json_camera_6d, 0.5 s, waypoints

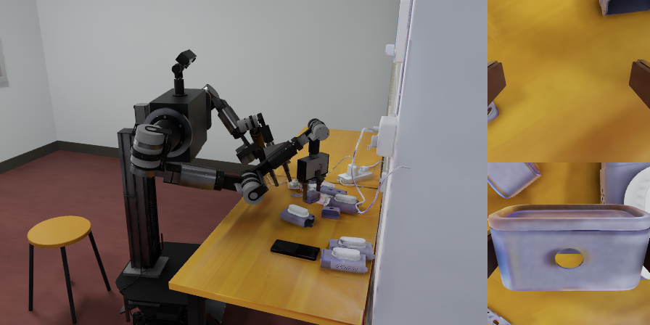R 280 131 1787, 1 94 34, -76 23 -61, 73. L 173 83 1903, 32 94 -6, -76 23 -61, 74. Base. Camera 839, 0 -94 -34
{"right": {"position": [0.280, 0.131, 1.787], "rotation": [0.649, 0.258, -0.716, -0.761, 0.227, -0.608], "gripper": 0.073}, "left": {"position": [0.173, 0.083, 1.903], "rotation": [0.558, -0.240, -0.794, -0.763, 0.226, -0.605], "gripper": 0.074}, "base": [0.000, 0.000, 0.000]}

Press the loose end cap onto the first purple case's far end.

{"right": {"position": [0.280, 0.131, 1.786], "rotation": [0.648, 0.258, -0.716, -0.762, 0.226, -0.607], "gripper": 0.032}, "left": {"position": [0.172, 0.083, 1.903], "rotation": [0.562, -0.241, -0.791, -0.762, 0.221, -0.608], "gripper": 0.074}, "base": [0.000, -0.025, 0.016]}
